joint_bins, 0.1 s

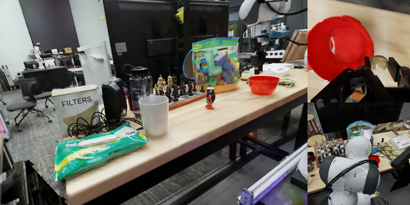R joints -19 -16 -16 -141 -11 124 -37, 347 -268 129, -8 -7 -99, -17 98 -5, 34. Camera -66 584 277, 82 -47 -31, -52 -85 -9

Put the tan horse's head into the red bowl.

126 135 125 132 128 131 128 1
